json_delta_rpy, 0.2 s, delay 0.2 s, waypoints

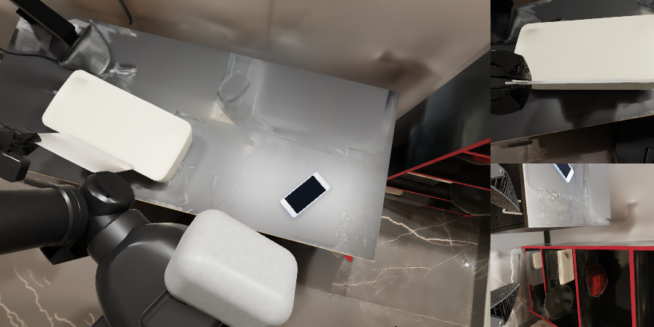R 273 -443 208, 75 31 -59, 39 -92 2, 92. L -51 555 279, 28 11 -95, -91 -27 -30, 3. Camera 149 13 1102, 15 15 -98, 70 -72 0

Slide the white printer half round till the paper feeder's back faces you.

{"left": {"position": {"x": -6.9, "y": -32.4, "z": -4.6}, "rotation": {"roll": -2.9, "pitch": -0.7, "yaw": 1.4}, "grip": 0.00}}
